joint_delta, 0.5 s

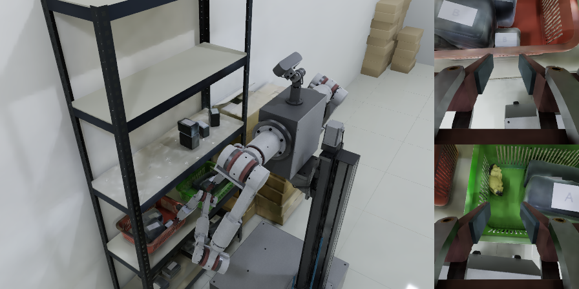R joints 111 -93 -129 -80 -8 71 35, 463 -54 -285, 54 5 -84, 10 -99 0, 42. L joints 74 68 -29 -96 1 69 -61, 442 254 -294, 50 -3 -87, -6 -100 0, 35. Camera -543 1270 1145, 48 -67 -56, -81 -59 0

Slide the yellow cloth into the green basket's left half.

R521495474595467376542458 L500500500500500500500499
